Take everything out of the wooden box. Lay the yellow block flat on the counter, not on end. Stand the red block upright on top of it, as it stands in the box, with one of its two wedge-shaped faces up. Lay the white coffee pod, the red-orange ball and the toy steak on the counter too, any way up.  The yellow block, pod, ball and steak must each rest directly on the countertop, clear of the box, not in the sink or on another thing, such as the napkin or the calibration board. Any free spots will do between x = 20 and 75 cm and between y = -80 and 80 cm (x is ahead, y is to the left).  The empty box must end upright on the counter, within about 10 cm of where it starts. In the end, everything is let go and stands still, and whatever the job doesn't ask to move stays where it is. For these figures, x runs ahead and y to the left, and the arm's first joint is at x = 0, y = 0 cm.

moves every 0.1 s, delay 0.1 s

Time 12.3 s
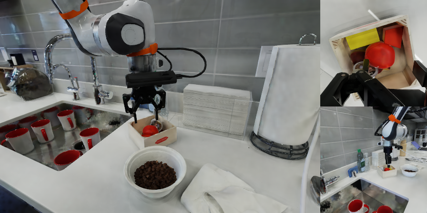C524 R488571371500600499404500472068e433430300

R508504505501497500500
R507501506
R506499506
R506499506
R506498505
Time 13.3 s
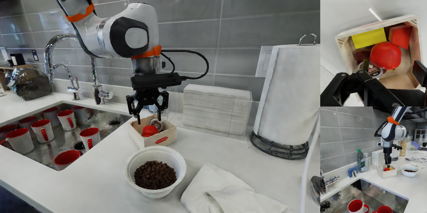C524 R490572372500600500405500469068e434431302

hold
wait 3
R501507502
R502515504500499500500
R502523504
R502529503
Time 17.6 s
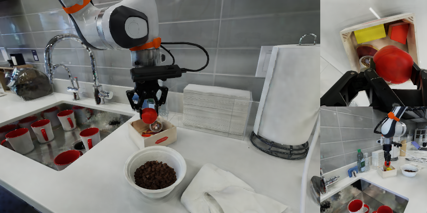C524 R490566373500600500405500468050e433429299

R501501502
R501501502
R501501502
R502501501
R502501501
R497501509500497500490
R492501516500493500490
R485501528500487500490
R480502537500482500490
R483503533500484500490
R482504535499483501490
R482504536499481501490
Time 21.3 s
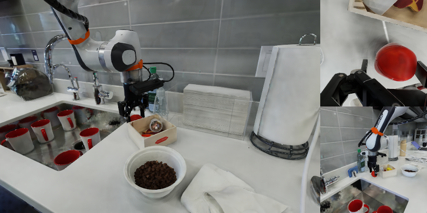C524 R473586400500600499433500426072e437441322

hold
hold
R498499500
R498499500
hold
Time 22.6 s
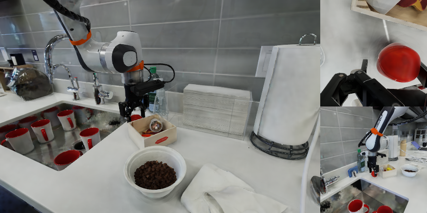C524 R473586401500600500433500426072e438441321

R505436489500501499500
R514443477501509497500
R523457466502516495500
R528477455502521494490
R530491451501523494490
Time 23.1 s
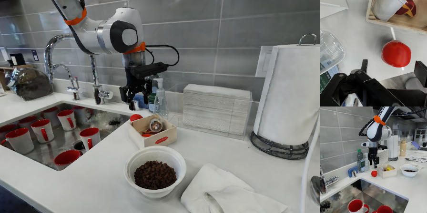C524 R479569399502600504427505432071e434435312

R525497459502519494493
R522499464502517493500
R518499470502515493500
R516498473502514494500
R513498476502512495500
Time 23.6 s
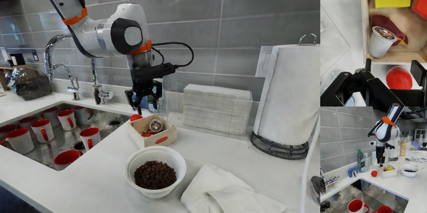C524 R488569387509599505414511450062e434432306

R509497481501509496500
R506500485501507496500
R504502488501507496500
R503504489501506497500
R503506490501506497500
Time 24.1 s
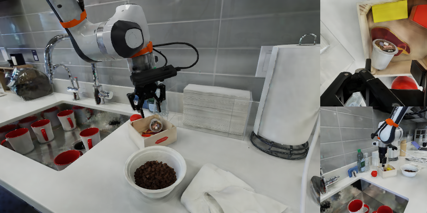C524 R491570384513599506410514459062e434432305

R504507491501506497500
R505508491500506496500
R504507492500504497500
R503506494500503497500
R502504496499502498500
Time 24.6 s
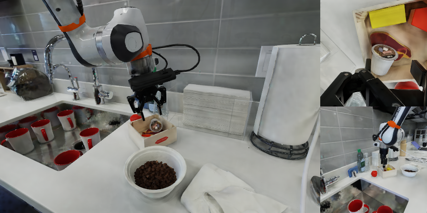C524 R492572382514599507408516464062e435432305

R502503496
R502502496
R502502497
R501502497
R500502498
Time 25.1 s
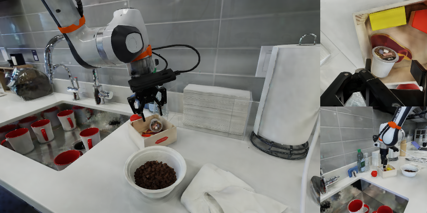C524 R493573381516599506408517465062e435432305

hold
hold
hold
hold
R500506500
R500513500
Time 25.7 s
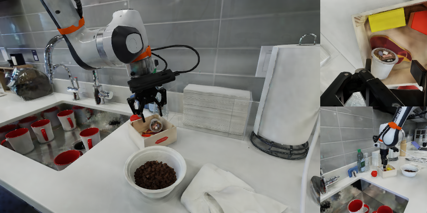C524 R493573381516599506408517465062e435432306

R502517502
R504519504
R506518505
R507516506
R507515506
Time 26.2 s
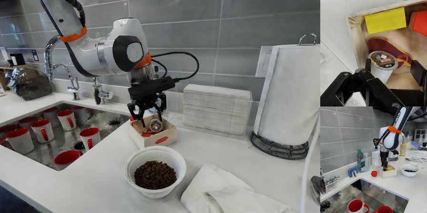C524 R492579381516599506408517465062e437434309

R506514506
R506512505
R505509505
R505506505
R505504504
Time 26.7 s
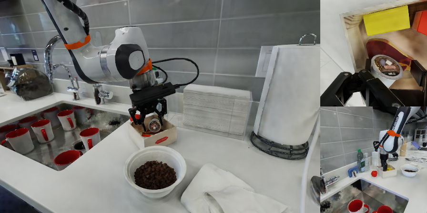C524 R493584381516599506408517465062e438436313

R505503504
R505503504
R505502504501501500460
R504502504501501500460
R504501504500501500460
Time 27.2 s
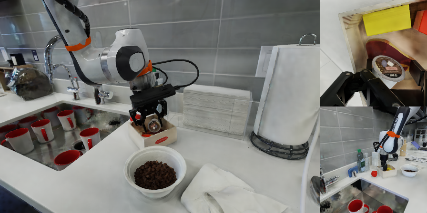C524 R493584381516598506408517465055e439437314

R504501503500500500460
R504501503500500500460
R504501503500500500460
R503492500500500500460
R501482497
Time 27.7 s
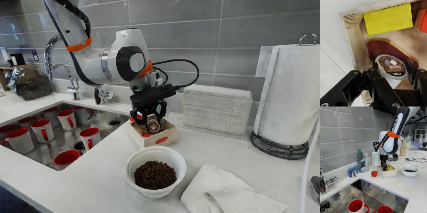C524 R493584382517598506408518465043e438436313

R499467495
R497453492
R496449491
R495450490
R494464490
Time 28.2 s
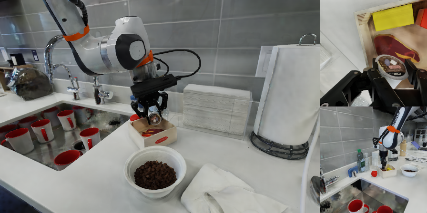C524 R495573383518598507408519467043e436434308

R493478489
R492489488498498502490
R492494488498498502490
R492495489498498502490
R493494492
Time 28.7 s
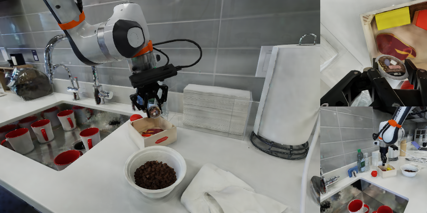C524 R495569382517598507408518467043e434431304

R495494495
R496496498
R498498500
hold
R500502502
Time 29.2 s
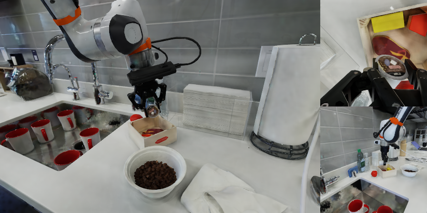C524 R493567380516598506408517465043e433430301

R500502502
R500502501
R501502501
R501502501
R501502501
R501502501
R501502501
R509502493500504501490
R516502485499508502490
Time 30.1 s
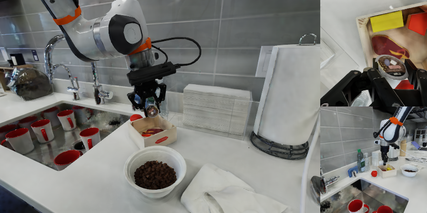C524 R493567380516599506407517466043e433430301

R525501474499512503490
R531500468499514504490
R533499467500515504490
R534498466500516504490
R534497466499516504490
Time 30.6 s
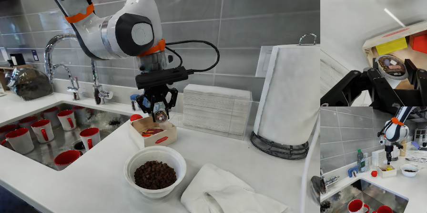C524 R502568369512599504402512481043e435430299

R533497468499516504490
R533497468499516505490
R534499468499517505490
R533500471499516505490
R531513475499515504490
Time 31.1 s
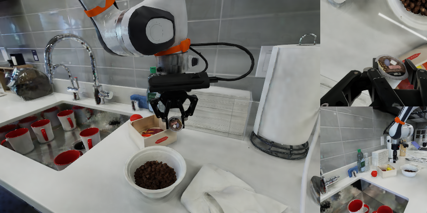C524 R513568356505600501400505503043e438430297

R527525479499514504490
R522529485499511503490
R517532492499508502490
R514530499499505500490
R513528503499503499490
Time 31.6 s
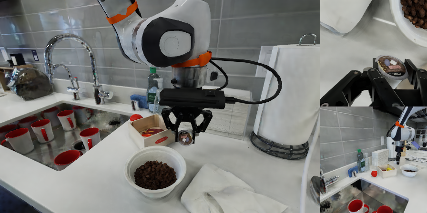C524 R518577347498600500402498519043e444433301

R511524504500502498490
R511518505
R510514505
R510512504
R510511504
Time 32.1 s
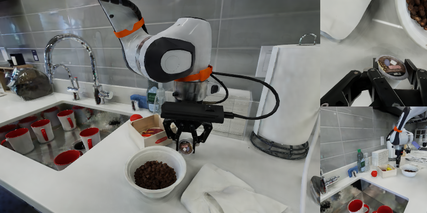C524 R519584347498600499402498521043e448437306

R510511504
R510511504
R510511504
R510509504501501498520
R510506504501501498520
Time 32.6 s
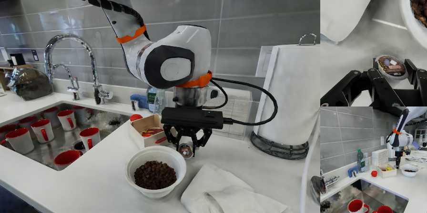C524 R519587347498600500402498521043e450438307

R510503504501500498520
R509503503500500497513
R509503503500500497505
R507502503
R505502502
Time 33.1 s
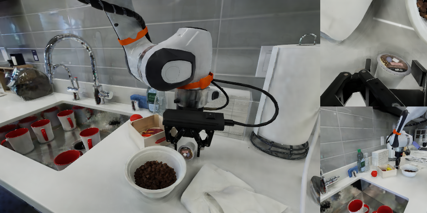C524 R520588348499600500402499521063e451439308

R503501501
hold
hold
hold
hold
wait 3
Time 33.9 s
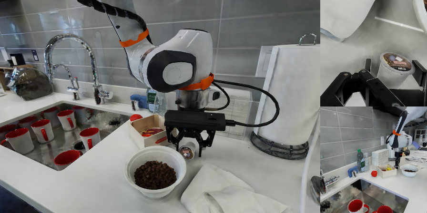C524 R521588348500600500402500521063e451439309

hold
hold
hold
hold
R499487499
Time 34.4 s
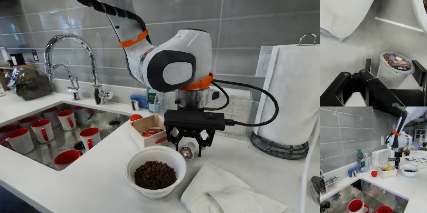C524 R521588349500600500402500521063e451439308

R499476499
R497454500
R493435500
R483438503499506500500
R473448506498512498500
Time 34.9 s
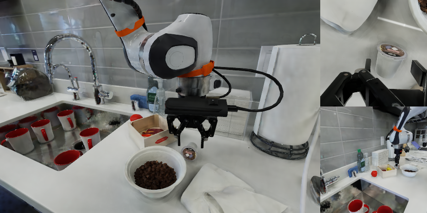C524 R523576350503600499403503522063e446435304

R461468509496517496500
R453485510494520494500
R450495511494521493500
R451497511494522493500
R454497510494523493489
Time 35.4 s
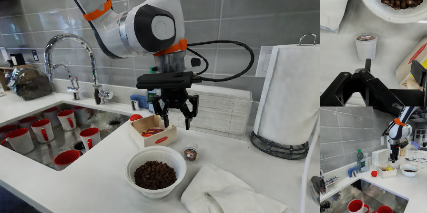C524 R512569356511599492410513542063e437430299

R456495510494523493489
R457495510493523493492
R460494509493521493500
R469494505494517494500
R476496504495515495500
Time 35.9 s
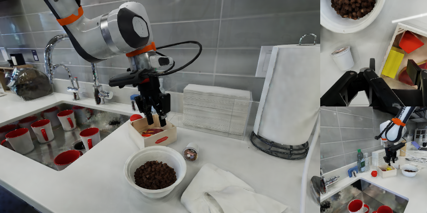C524 R495569363518596481429526565051e433430300

R482498502495514495500
R485499501495513496500
R488500501495510497500
R492504500495508498500
R496507499495507498500
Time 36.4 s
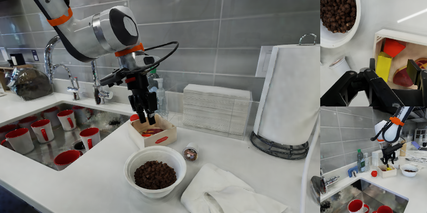C524 R489569365520595476440531574051e431430302

R498510499495506498500
R498511499495506498500
R498511499495506498500
R498509499495505499500
R498505499495503499500
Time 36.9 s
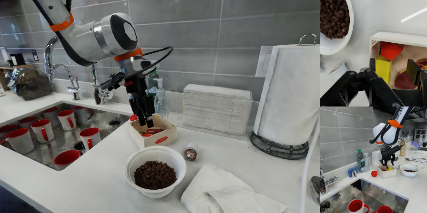C524 R488572365521594473447534578051e432431305

R499502499496502500500
R499500499496501500500
R498500498496500500500
R498500498496500501500
R498500499
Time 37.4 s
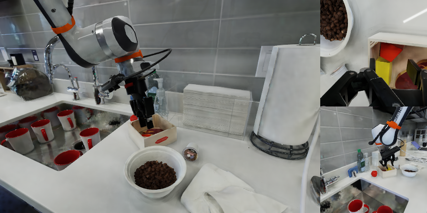C524 R488573365521593470449536578051e432432307

hold
hold
hold
hold
hold
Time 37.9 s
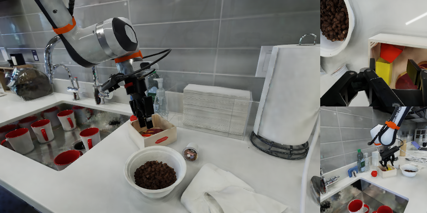C524 R488573365521592468449538577051e432433308

hold
R500506498
R501513498
R502517496
R503520497
R504518497
R505515496
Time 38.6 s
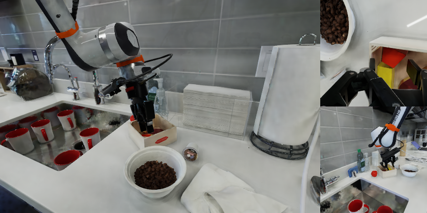C524 R489577363520592466449539577051e433434310

R505514497503499499500
R504514497503498499500
R504518497503498499500
R503522496
R502521496505499501500
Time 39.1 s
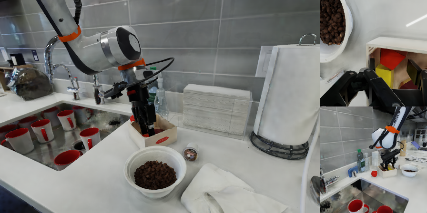C524 R489580363520592467449538577052e434435312

R502516498507499503500
R499508501514499507500
R496502502519499511500
R492497503522499514500
R490492502524499514500
